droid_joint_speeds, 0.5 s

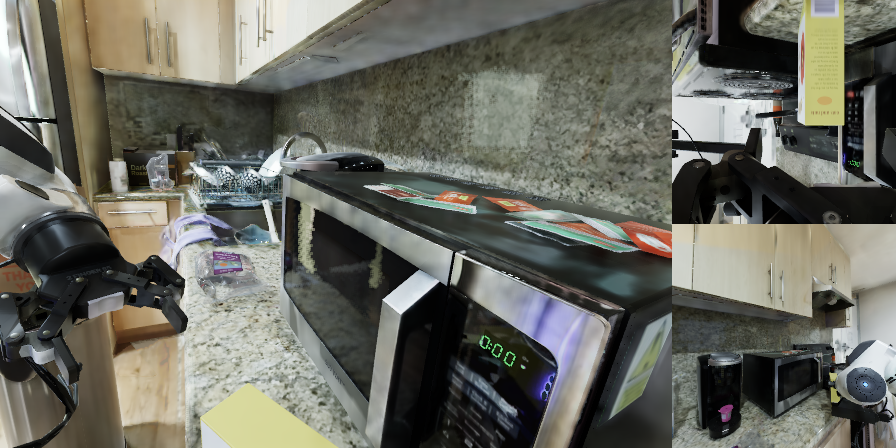R joints -17 -16 25 -158 -74 112 142, 379 -170 163, 14 -92 -36, 99 15 0, 87. Camera 315 -465 366, 70 66 -28, 70 -71 7

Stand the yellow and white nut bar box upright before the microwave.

done
